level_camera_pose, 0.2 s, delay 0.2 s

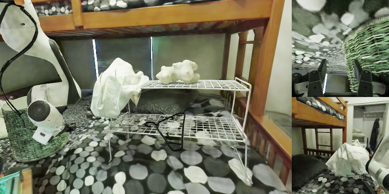R -434 416 773, -21 65 73, -94 8 -33, 50. Camera 538, -1 29 96, 100 4 0
R391604443479565573406508467050

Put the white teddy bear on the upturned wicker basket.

R391590439485571569406512467050
